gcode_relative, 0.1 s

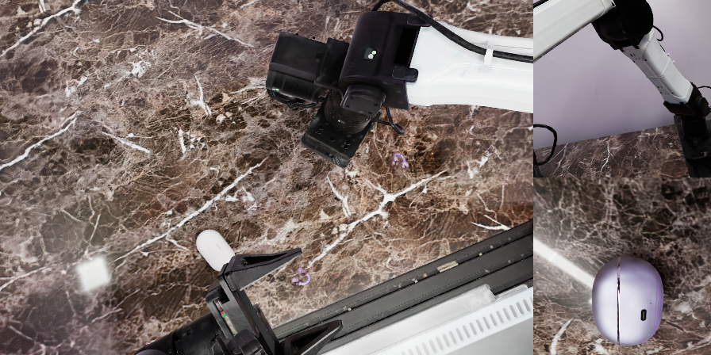R 268 -73 82, 1 1 -100, 62 -79 0, 68. L 89 57 246, 9 -98 18, -97 -13 -23, 82. Camera 124 88 753, 17 -7 -98, -38 -93 0

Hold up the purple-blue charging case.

T1 G91 G1 X0.3 Y0.2 Z0.3 A0.0 B0.0 C0.0 S67.4
T2 G91 G1 X-2.3 Y0.7 Z1.2 A-0.3 B-0.7 C-0.3 S83.0
